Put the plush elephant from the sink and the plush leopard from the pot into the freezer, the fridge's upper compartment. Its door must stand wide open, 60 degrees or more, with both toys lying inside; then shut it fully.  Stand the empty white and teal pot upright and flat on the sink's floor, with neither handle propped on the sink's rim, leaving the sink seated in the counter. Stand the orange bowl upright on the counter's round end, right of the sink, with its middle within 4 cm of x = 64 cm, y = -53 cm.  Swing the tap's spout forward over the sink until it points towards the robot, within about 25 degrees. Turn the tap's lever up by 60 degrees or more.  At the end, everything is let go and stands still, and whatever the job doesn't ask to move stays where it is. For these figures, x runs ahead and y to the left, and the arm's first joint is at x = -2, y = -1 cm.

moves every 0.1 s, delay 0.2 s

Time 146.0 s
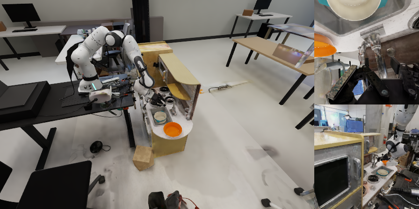C542 R510711491578562498513487598058e413576528

R488485507499497499500
R495493506499497499500
R499497504499497499500
R501499502
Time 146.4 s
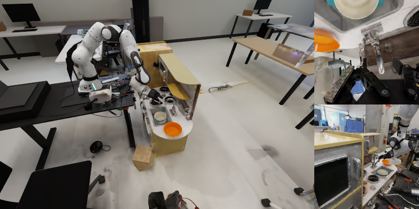C542 R506706493578563498513487598062e410570529

R503499501
R503499501
R502499501
hold
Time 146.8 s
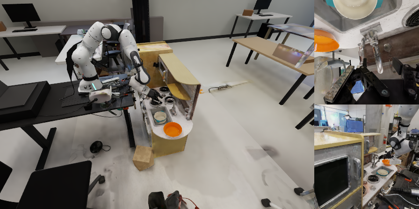C542 R506706493579562499512487598062e410569529

hold
hold
hold
hold
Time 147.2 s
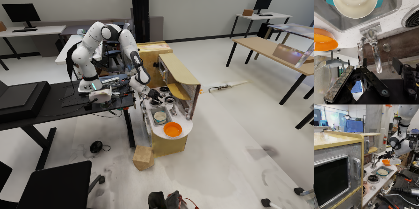C542 R506706493579562500510488599062e410569529

hold
hold
hold
hold
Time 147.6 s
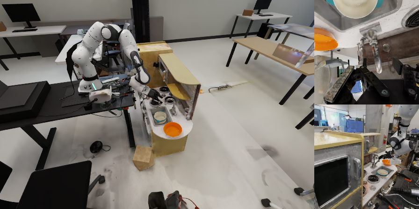C542 R506706493579562500510488599062e410569529

hold
hold
hold
hold
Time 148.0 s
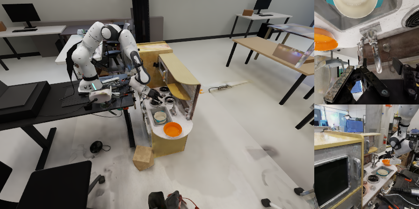C542 R506706493579562500510488599062e410569529

hold
hold
hold
hold
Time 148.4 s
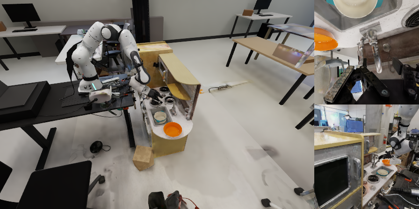C542 R506706493579562500510488599062e410569529

done
